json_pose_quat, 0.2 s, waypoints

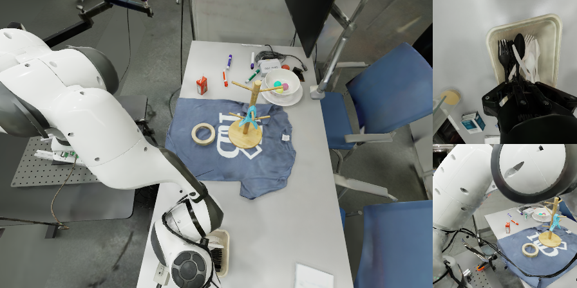R 464 -460 43, 0 1 -100, 32 95 1, 15. Camera 521 -421 856, 3 45 -89, 100 -6 0
{"arm": {"position": [0.464, -0.460, 0.043], "rotation": [0.000, -0.163, -0.987, -0.003], "gripper": 0.015}}

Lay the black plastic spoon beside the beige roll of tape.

{"arm": {"position": [0.464, -0.459, 0.039], "rotation": [0.001, -0.160, -0.987, -0.003]}}
